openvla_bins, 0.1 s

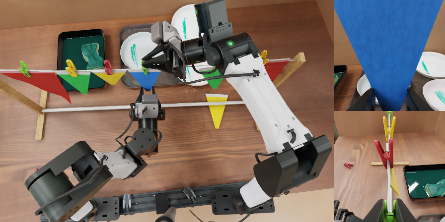R -48 -122 584, -95 14 29, -4 -94 33, 12. L -59 -63 721, -4 -95 30, 100 -3 4, 29. Camera 853, 0 -32 -95

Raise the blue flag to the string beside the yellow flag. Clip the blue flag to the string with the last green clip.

128 128 128 128 128 128 0 128 128 127 128 128 128 38
